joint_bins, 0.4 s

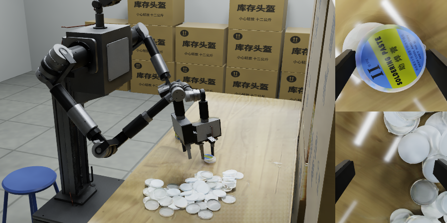R joints 138 -82 -110 -88 29 120 -9, 507 -217 126, 14 10 -98, 58 -81 0, 64. L joints -128 -110 148 -62 -18 89 -26, 553 -28 34, 15 -9 -98, -57 -82 0, 53. Camera 953 -1675 868, -32 88 -34, 94 34 0

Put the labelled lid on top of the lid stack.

128 128 128 128 128 128 128 196 127 130 126 130 127 126 131 149
